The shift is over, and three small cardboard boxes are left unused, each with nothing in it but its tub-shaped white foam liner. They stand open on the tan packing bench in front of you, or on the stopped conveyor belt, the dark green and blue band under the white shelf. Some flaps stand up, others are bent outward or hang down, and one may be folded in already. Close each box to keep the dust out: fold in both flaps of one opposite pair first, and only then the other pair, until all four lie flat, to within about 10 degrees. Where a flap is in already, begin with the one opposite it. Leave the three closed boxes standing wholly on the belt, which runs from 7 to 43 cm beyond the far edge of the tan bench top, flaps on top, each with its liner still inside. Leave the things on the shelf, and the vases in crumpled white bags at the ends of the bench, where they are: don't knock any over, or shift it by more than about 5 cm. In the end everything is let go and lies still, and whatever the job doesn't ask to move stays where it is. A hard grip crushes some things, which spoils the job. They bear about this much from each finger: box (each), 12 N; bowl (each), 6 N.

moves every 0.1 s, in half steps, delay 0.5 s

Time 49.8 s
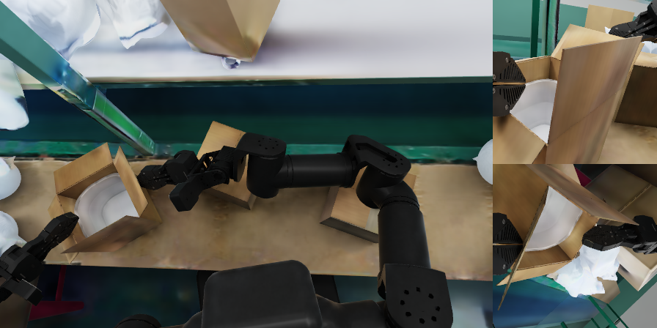C575 R416702295411545494464436568001e560682289 L373709274546543578496588453002e379676168

R454504467
R450524467
R449538464498498498500
R460538470e460498494
R473542476497500495500e472494498
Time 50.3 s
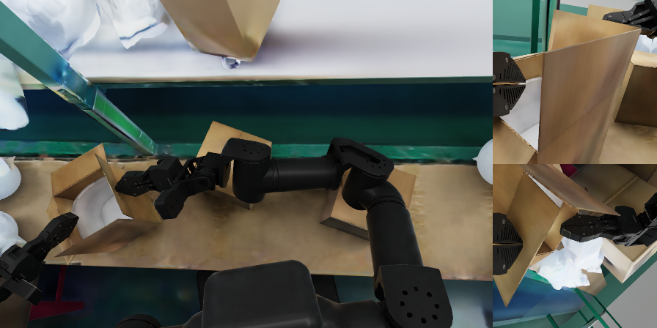C575 R405696290408538492467433567001e552684288 L373709274546543578496588453002e379676168

R481550481497500492500
R486546484499498492500
R493530491
R499522496
R500512498 L500492500
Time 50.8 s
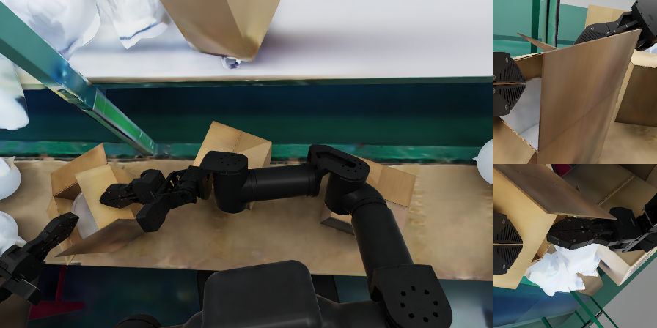C575 R394702283407537491467434567001e542685286 L373709274546543578496588453002e379676168

R500508498 L500482500
R500506498 L500476500
R500506498 L500472502
R500506498e499488506 L501474504
R500506498e499488508 L501478504
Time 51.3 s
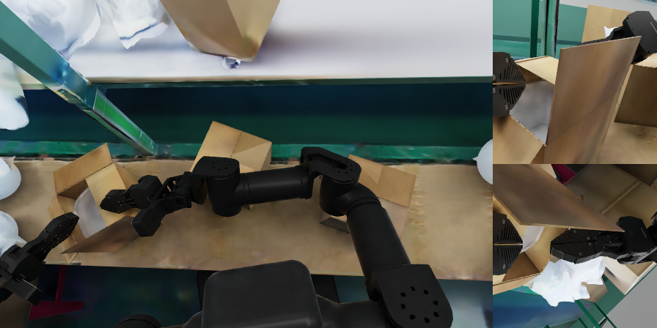C575 R392709281409540491465435568001e539685285 L373709274546543577496588453002e379676168

R502506498 L501478504
R502506500 L499478504
R502504500 L501478504
R502504500 L501482504
R502504500 L501486504
